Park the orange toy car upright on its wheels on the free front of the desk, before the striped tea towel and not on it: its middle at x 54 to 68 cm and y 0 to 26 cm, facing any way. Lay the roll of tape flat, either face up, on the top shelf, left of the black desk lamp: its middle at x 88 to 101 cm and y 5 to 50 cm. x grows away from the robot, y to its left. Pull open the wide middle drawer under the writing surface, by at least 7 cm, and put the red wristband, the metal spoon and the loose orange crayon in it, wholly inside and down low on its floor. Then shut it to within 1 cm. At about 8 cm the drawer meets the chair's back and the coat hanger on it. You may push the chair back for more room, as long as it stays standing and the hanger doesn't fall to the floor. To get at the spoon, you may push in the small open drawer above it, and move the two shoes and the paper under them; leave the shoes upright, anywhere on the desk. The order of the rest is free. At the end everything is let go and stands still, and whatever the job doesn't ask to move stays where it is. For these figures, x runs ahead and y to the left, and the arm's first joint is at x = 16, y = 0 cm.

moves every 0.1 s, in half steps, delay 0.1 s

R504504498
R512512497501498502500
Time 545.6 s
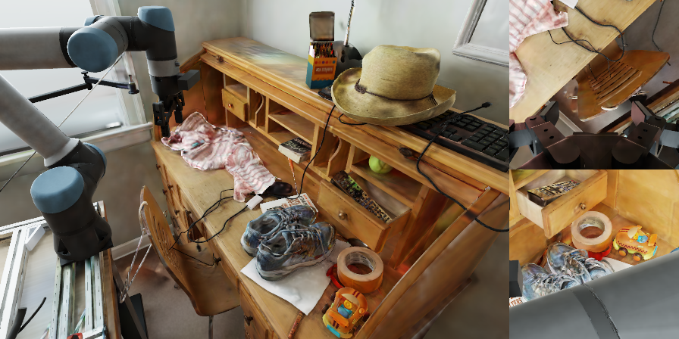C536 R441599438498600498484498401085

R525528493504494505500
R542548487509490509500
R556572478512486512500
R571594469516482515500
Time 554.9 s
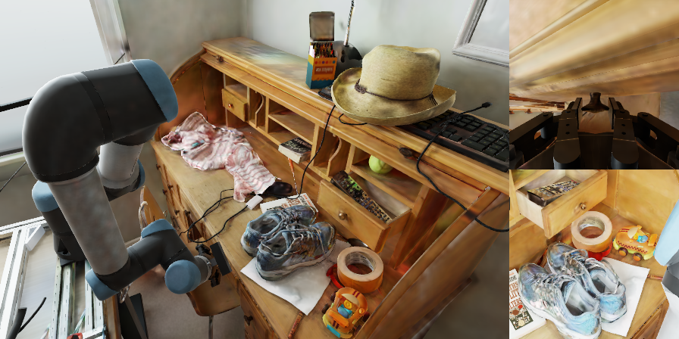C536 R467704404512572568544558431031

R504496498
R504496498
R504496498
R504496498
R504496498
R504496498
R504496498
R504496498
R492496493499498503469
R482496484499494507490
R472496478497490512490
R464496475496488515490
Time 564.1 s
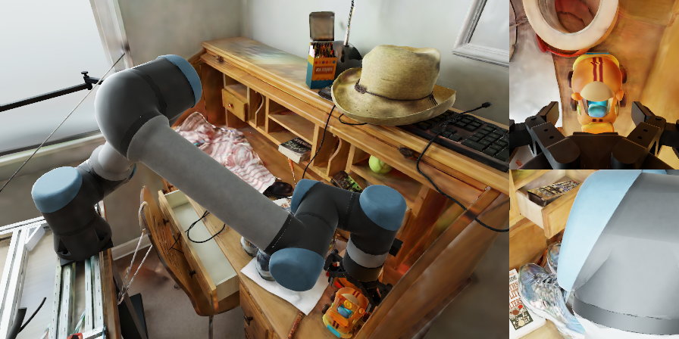C536 R556659346500600501573501432085

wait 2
R499512498
R500524500
R500536500
R500544500
R500550500
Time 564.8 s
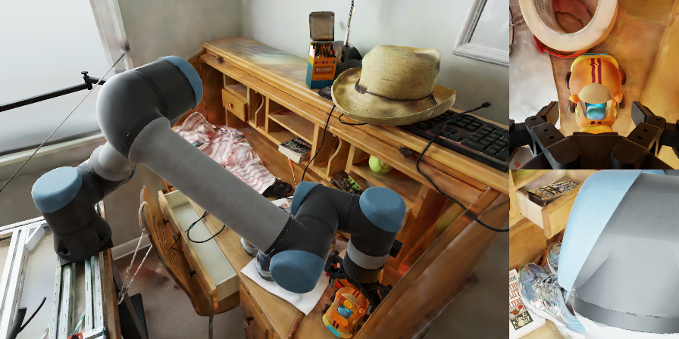C536 R557660346500600500573500432085

R500552500
R498554501
R499552503500498500500
R499546503
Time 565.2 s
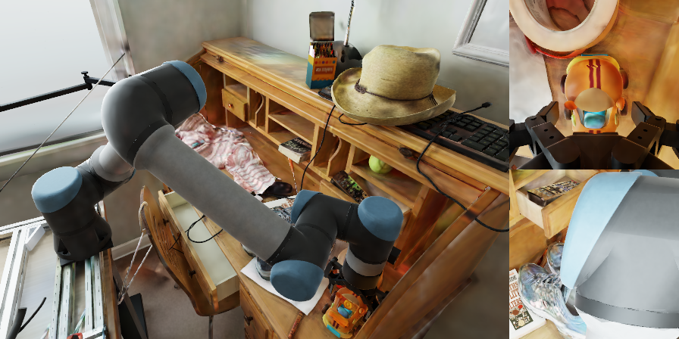C536 R557666346500600500573500432085

R497540504
R496528502501498502460
R496520502501500502460
R496512502501500502460
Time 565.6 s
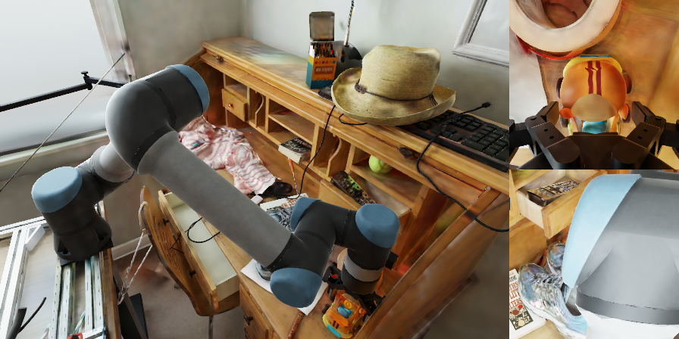C536 R557670346501600500574500432085

R496508502
R496506502500500500460
R496504502500500500460
R496504502500500500460
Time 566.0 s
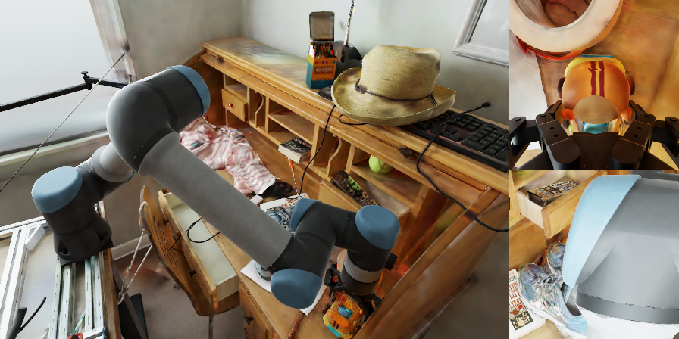C536 R557671346500600500574500432070

R496504502501500502460
R496504500
R494504501
R496504500
R496504500
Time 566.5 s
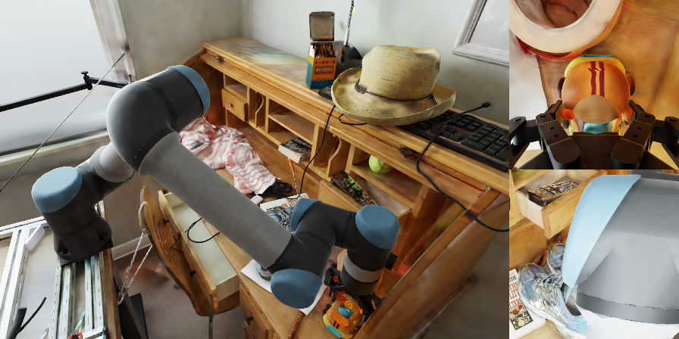C536 R557671346500600500574500432070

R491458500
R487412500
R478370499
R473336499
R449330513
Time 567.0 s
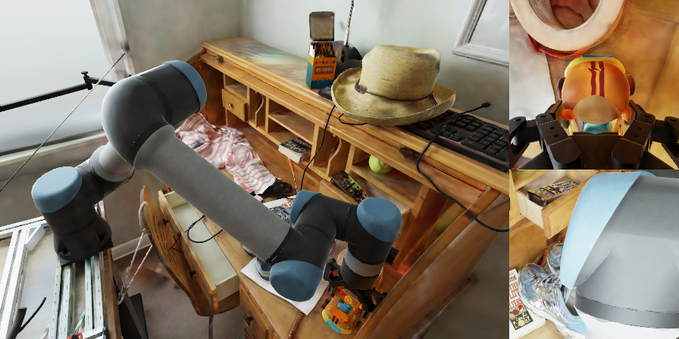C536 R556664347499600501574501432070

R455366512
R436374524499502498490
R414386538499504498490
R391390551499506498490
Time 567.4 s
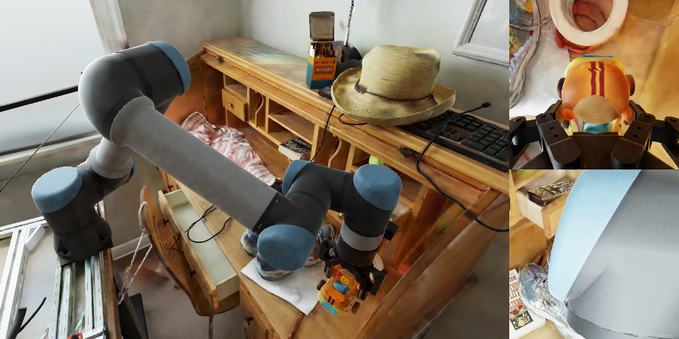C536 R550647349499600501574501432070

R374390561499508498490
R398416550
R392416553
R388416557500506500490
